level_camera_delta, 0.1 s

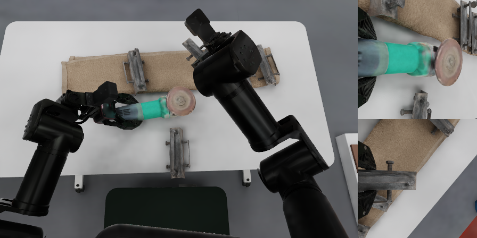R 109 734 452, -15 87 47, 73 -23 64, 34. L -98 836 292, 70 69 16, 22 0 -98, 59. Camera 858, 4 95 31, 100 -4 0

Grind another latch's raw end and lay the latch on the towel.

R489520505502519504466 L500500500500500500459
